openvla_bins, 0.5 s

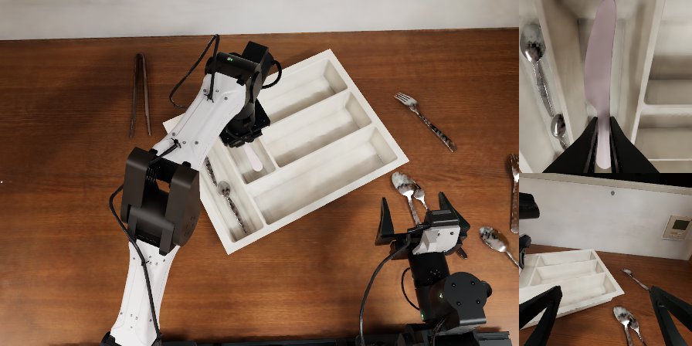R 262 50 733, -7 -89 44, 99 -11 -6, 94. L -35 -71 914, 1 36 93, 89 -44 16, 13. Camera 894, 0 -37 -93

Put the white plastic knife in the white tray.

128 128 128 128 128 128 255 127 135 145 128 128 128 0
